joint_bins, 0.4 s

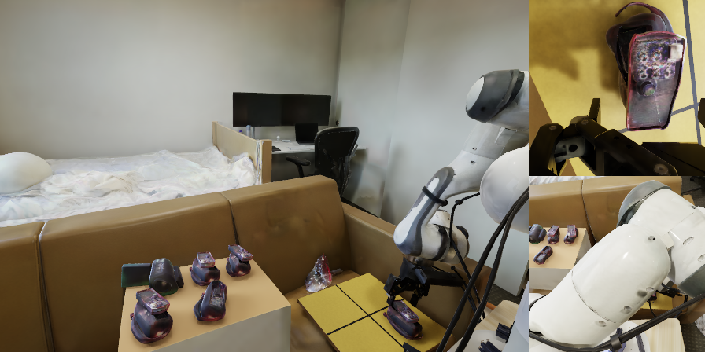R joints -62 58 12 -123 -16 172 -16, 347 -294 127, 5 20 -98, 37 91 21, 85. Camera 1 467 776, 81 -52 -28, -54 -84 0

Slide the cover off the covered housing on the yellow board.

128 128 128 128 127 128 128 255
